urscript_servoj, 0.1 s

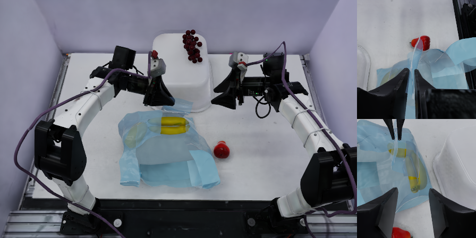R joints 9 87 73 -23 -65 -30, 342 -101 271, 19 95 -26, 97 -21 -7, 46. L joints -18 101 87 -38 68 38, 333 40 252, -7 -95 -29, -98 1 19, 6. Camera -168 12 974, 51 1 -86, 0 -100 -1
servoj([0.1618, 1.5252, 1.2706, -0.4016, -1.1319, -0.5265]) # right
rq_move(131) # right
servoj([-0.3154, 1.7643, 1.5217, -0.6679, 1.1923, 0.6708]) # left
rq_move(238) # left

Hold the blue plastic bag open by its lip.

servoj([0.1811, 1.4958, 1.2434, -0.4565, -1.1583, -0.5139]) # right
rq_move(132) # right
rq_move(255) # left
